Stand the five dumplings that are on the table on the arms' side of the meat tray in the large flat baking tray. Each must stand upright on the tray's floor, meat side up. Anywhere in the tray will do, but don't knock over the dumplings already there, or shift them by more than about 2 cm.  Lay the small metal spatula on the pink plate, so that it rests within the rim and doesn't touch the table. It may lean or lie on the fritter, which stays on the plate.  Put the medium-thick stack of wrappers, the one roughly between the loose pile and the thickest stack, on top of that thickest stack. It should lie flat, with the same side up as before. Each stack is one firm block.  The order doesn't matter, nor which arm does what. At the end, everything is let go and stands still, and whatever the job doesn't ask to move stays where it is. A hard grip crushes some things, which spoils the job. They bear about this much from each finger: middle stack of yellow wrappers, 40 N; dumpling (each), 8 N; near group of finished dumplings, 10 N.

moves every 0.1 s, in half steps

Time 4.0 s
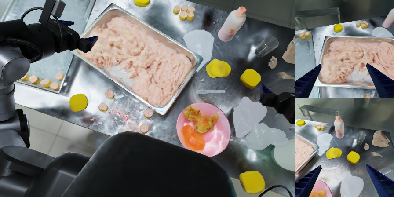C573 R599631300506557582600500493104e593634199 L447631350545557569584500446104e391634265

L502518478493498503460
L502536456485494506460
L504544446482494509463
L504544446483494511482e472480485
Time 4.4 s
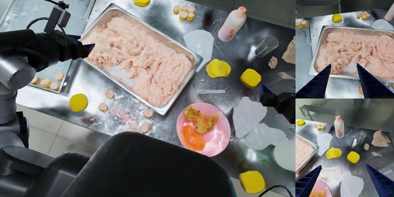C573 R599631300506557582600500493104e593634199 L447638342539566564586498450057e390634264

L504544446485496510493e465472484
L503546445484496509500
L503546445482494509500
L502544447482496509500e474470495
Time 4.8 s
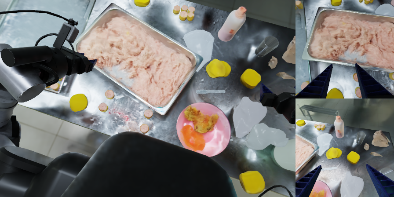C573 R599631300506557582600500493104e593634199 L448647331532575557589497454053e385630262

L505544448484496509500e468460496
L502548445482494509500
L503548445482496509500
L503544449482496509500e484468509
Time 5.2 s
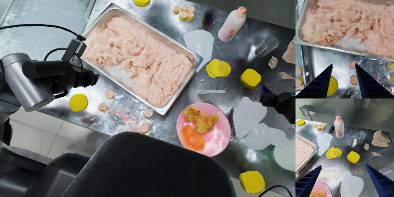C573 R599631300506557582600500493104e593634199 L448656320525584548591496459053e382625262

L503544449484496509500e481458512
L502548447483496511500
L502550447482494509500
L504546451484496509500e499478520
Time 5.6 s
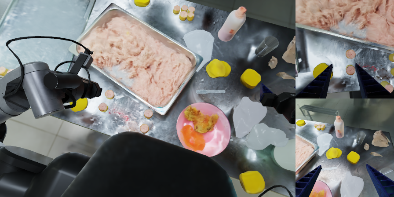C573 R599631300506557582600500493104e593634199 L448666310517591538593498464053e381621265

L506548450481496508500e498474522
L502548452482496509500
L501528471491498506500
L503526475491498504500e500482517
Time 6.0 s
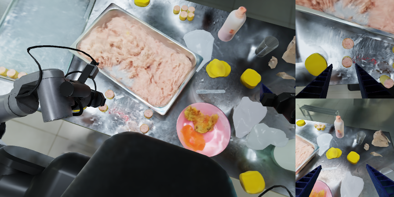C573 R599631300506557582600500493104e593634199 L449674302512595530594498466053e381619268

L502532473489496505500e500476522
L498532475490496506500
L500518485495498504500
L502516488e497484510
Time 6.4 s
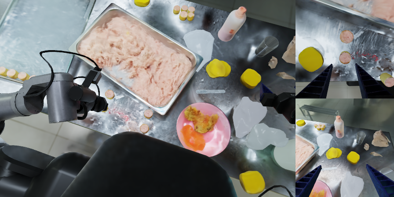C573 R599631300506557582600500493104e593634199 L449679298509596525595499469053e382618270

L501518491e494476507
L499518492
L501516491
L501514491
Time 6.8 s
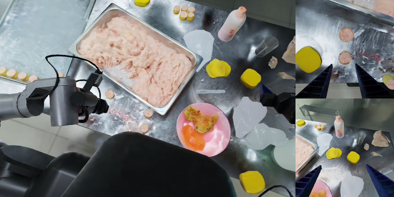C573 R599631300506557582600500493104e593634199 L449682296508596525595500469053e381615271

L501512491e497490503
L501510493e498486505
L500508496
L500510496
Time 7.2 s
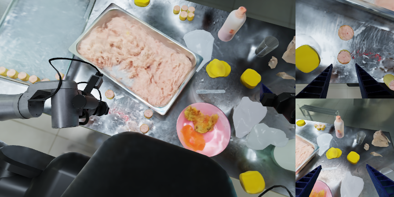C573 R599631300506557582600500493104e593634199 L449684295508596525595500469053e381614271

L503506497
L500504496
hold
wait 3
L501518502500500500495
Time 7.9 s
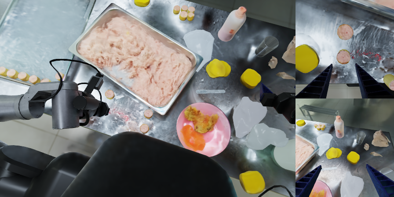C573 R599631300506557582600500493104e593634199 L449686295509596525595500468052e381615270

L500538506500500500495
L502548506498500501495
L503546507498500501495
L502536506497500499495
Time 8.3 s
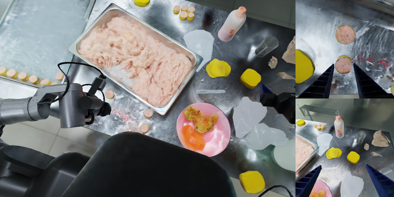C573 R599631300506557582600500493104e593634199 L450694297509596525595499468045e382619269

L502526504
L501514502500498500495
L502504499500500500495
L501502497500500500495
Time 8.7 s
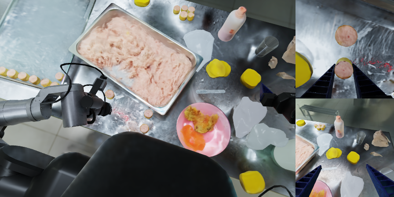C573 R599631300506557582600500493104e593634199 L450696298509596525595499468039e383621268

L501500497500500500495
L501500497498500501495
L499500498498500501495
hold
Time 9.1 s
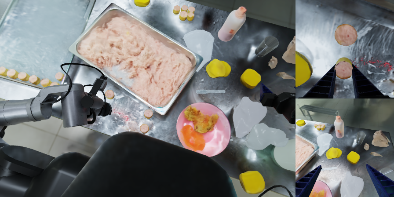C573 R599631300506557582600500493104e593634199 L450696297509597524595499468033e383621269

hold
hold
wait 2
L500460500
L500420500
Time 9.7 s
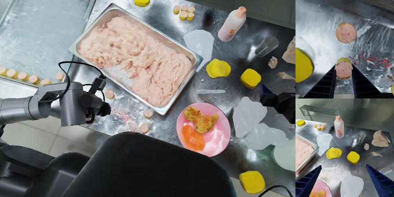C573 R599631300506557582600500493104e593634199 L450692296508597523595499469032e381617269

L476404525
L446410542
L423424555
L417436557
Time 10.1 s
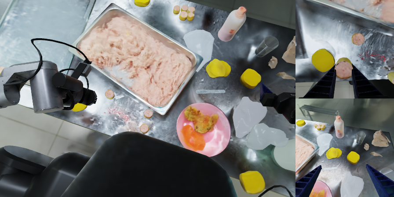C573 R599631300506557582600500493104e593634199 L439674304510597523595498467032e375596268

L446466537
L481490512
hold
hold
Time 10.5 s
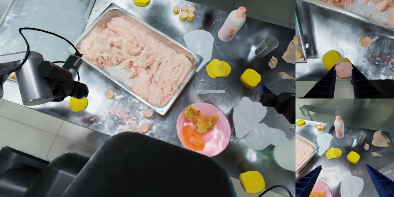C573 R599631300506557582600500493104e593634199 L434671308509597524595499469032e373586265

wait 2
L479500517500496500500
L457500537500492500500
L444498549501488502500
L444498549500488500500
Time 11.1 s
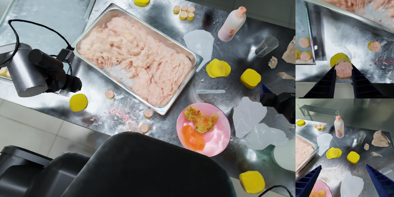C573 R599631300506557582600500493104e593634199 L426671314507597524596499473032e372584263

L447498550502488499500
L446500548502486499500
L448502547500488500500
L446504548500488500500
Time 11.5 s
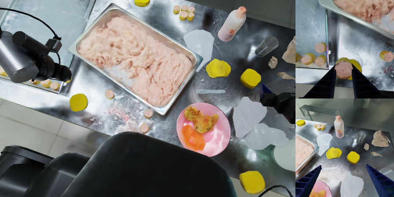C573 R599631300506557582600500493104e593634199 L415671324506597525598499481032e371585262

L446506548500488500500
L446508548500488500500
L448512547500488500500
L450514546500488500500
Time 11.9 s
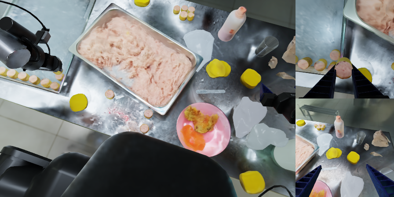C573 R599631300506557582600500493104e593634199 L404673334503597526599500488032e372587264

L452522546500488500500
L453528543500488500500
L457540537500488500500
L460546536500488500500
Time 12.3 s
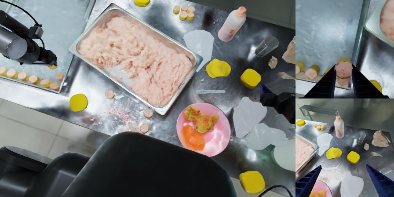C573 R599631300506557582600500493104e593634199 L395680342501597526600500497032e374596267

L469554525500488500500
L477560522500488500500
L486558512499494498500
L492550507
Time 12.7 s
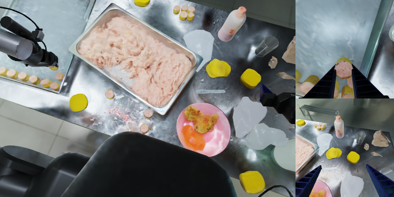C573 R599631300506557582600500493104e593634199 L391691346500597526600499502032e377605269

L495536504
L499526503
L499512503501500502520
L500506500501500502520
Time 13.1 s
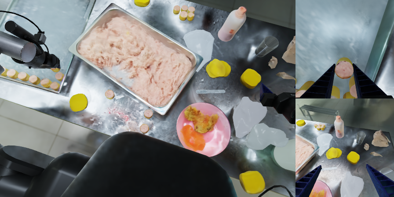C573 R599631300506557582600500493104e593634199 L390695346500597526600500503045e378608270

L503502501500500500512
hold
hold
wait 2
L500460500
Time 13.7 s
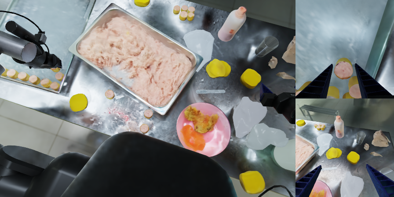C573 R599631300506557582600500493104e593634199 L391695346500597526600499503052e377606270

L500420500
L529404491
L561414469
L583426455e488462487
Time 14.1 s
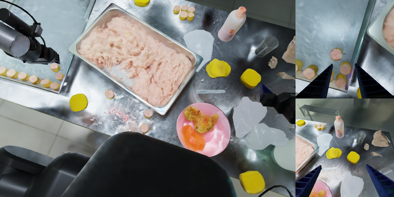C573 R599631300506557582600500493104e593634199 L399677342500597526600499504052e375596268

L588434456e495474493
L554466474
L517488493
hold
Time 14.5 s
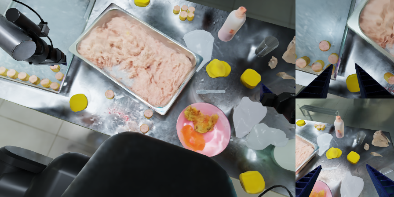C573 R599631300506557582600500493104e593634199 L408671338500597526600499503052e374593268

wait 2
L524500484500506500500
L550502469500512500500
L563504464500514500500
L563506464500514500500
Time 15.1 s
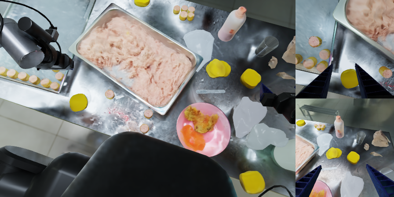C573 R599631300506557582600500493104e593634199 L417671332502597526600500496052e374594268

L565506463500516500500
L565508463500516500500
L566510465500516500500
L566510465499514498500
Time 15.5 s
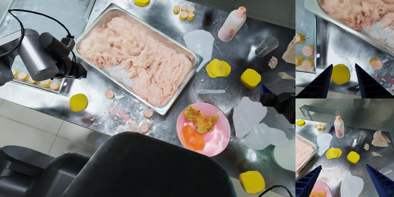C573 R599631300506557582600500493104e593634199 L430673324504597525599500486052e376599271

L566512465499514498500
L563514464502516499500
L563516464502516499500
L563516464500514500500
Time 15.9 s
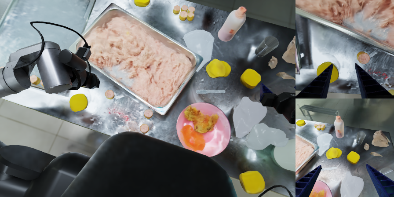C573 R599631300506557582600500493104e593634199 L442676317506597525597500476052e380605274

L539510480499508498500
L532512483499508498500
L536516481500510500500
L539516478500510500500
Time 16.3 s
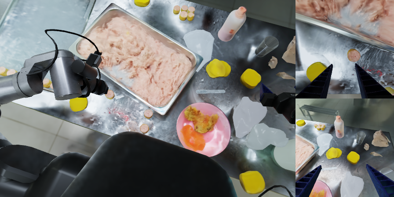C573 R599631300506557582600500493104e593634199 L449679313508597525595500470052e384611277

L523508488
L516510491
L515514494
L514516492
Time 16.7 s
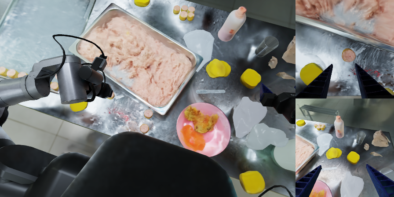C573 R599631300506557582600500493104e593634199 L453682311508597525595500469052e386614278

L512514493e505498507
L509510494e503494507
L506508500
L508508499
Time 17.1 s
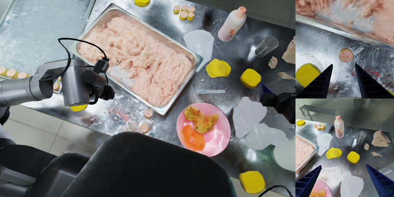C573 R599631300506557582600500493104e593634199 L454684310508597525595500468052e387615279

L509508496
L507508497
L506504498
L503502501
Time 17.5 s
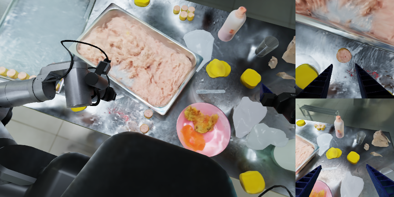C573 R599631300506557582600500493104e593634199 L455685309509597525595500469052e388616279

hold
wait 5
L502518506500500500495
L505536511500500500495
L502546510498500501495
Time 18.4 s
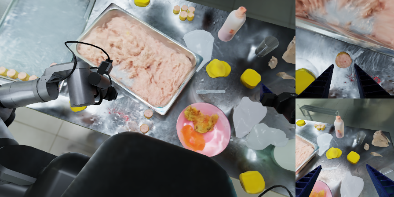C573 R599631300506557582600500493104e593634199 L456690311509596525595500468048e389618279

L501546508498500501495
L500536504498500501495
L499528503
L499514503500498500495
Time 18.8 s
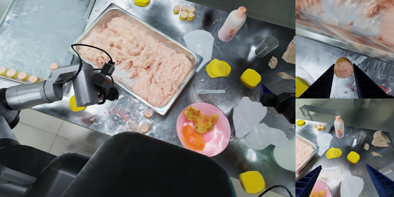C573 R599631300506557582600500493104e593634199 L457696313509597525595500468042e391621278

L499506498500498500495
L499502498500500500495
L499500498499500498495
L499500498499500498495
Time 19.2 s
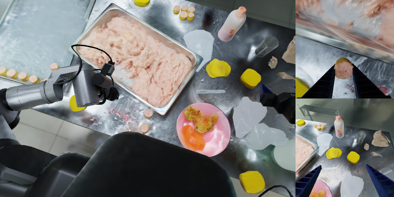C573 R599631300506557582600500493104e593634199 L457696313509596525595499468036e391622278

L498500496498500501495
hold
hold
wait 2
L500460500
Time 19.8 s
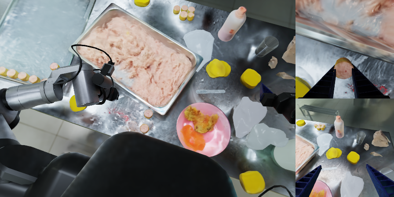C573 R599631300506557582600500493104e593634199 L456695312509597523595499468034e390620278

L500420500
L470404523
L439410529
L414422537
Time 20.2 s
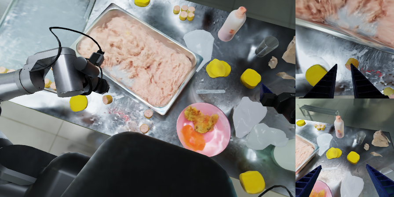C573 R599631300506557582600500493104e593634199 L448678315509597523595499468032e384608278

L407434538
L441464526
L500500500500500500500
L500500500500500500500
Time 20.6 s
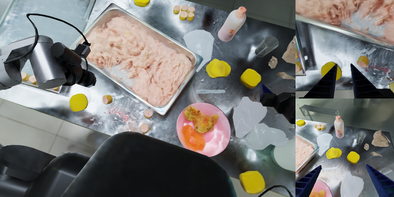C573 R599631300506557582600500493104e593634199 L440672318509597523595499468032e378597274

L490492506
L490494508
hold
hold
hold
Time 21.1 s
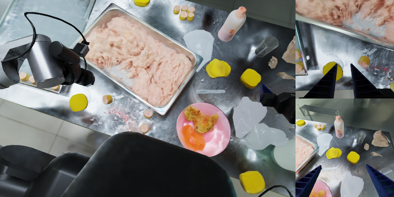C573 R599631300506557582600500493104e593634199 L439671319509597524595499468032e377595272

L505502491510510492521
L511504480518520486521
L509508468520524485511
L509510468519524484500
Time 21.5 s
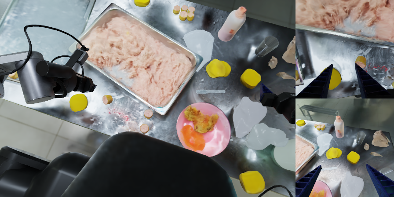C573 R599631300506557582600500493104e593634199 L441672316523591535589495455052e372587264

L506516467517524484500
L508518467517524484500
L507518469517522484500
L509516475518522482500
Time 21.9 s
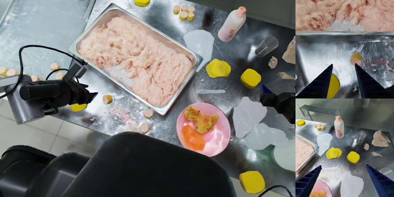C573 R599631300506557582600500493104e593634199 L444675311541581541578492438052e367588250

L508520477518522482500
L504522479519520484500
L504524477519520484500
L502526480519522484500
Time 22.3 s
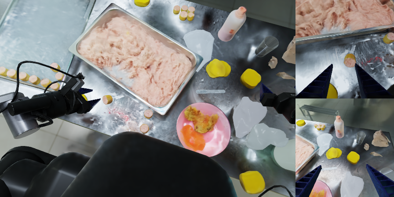C573 R599631300506557582600500493104e593634199 L447678306559568545565494424052e366591240

L501528482517522484500
L500530483517522484500
L498518490510512492500
L495518493509510494500
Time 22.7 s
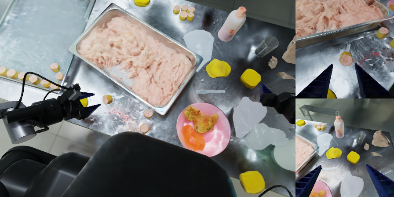C573 R599631300506557582600500493104e593634199 L447682303570557543554496416052e366590244

L505514496515516490500
L500522494511514491500
L497512499507508495500
L498510501
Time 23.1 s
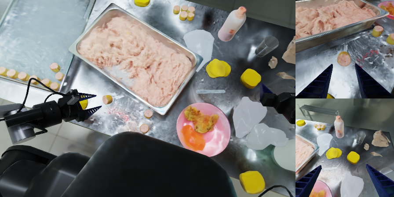C573 R599631300506557582600500493104e593634199 L447685302577550541547500412052e367593247

L501510502
L500512500
L500512500
L500510500
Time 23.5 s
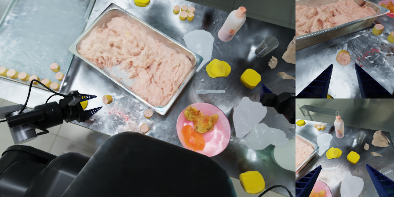C573 R599631300506557582600500493104e593634199 L448687302577550541547500412052e367595247

L501508502
L501504502
hold
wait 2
L513512510500500500495
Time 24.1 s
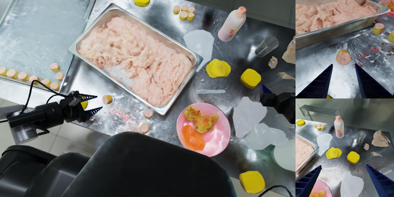C573 R599631300506557582600500493104e593634199 L448689302577550541547500412051e367597247

L528522517500500500495
L534522521500500500495
L534520521500500500495
L528516517
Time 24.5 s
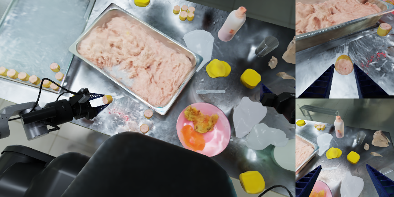C573 R599631300506557582600500493104e593634199 L455693306577550541547499412044e369605249

L520512511
L509508505500500500495
L503504501500500500495
L500502500501500502495
